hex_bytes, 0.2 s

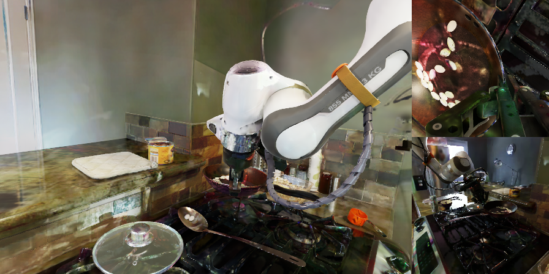R 92 260 623, 5 89 44, -13 45 -88, 7. Camera 413, 1 18 98, 100 -6 0

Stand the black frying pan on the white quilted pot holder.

7FE80A813800800800FFF
